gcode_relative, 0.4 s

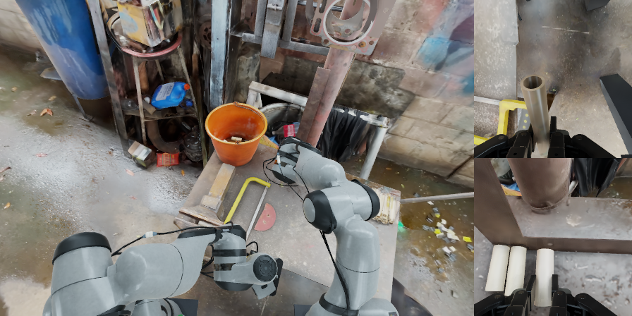R 654 -268 32, 48 -13 -87, -30 -96 -2, 22. L 172 -5 132, 21 10 -97, -95 26 -17, 18. Camera -90 42 1262, 57 1 -82, 5 -100 2

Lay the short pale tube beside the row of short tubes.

T1 G91 G1 X0.2 Y0.2 Z-0.7 A0.0 B0.0 C0.0 S3.6
T2 G91 G1 X-1.6 Y-9.1 Z-84.7 A7.5 B-9.5 C-2.1 S0.3
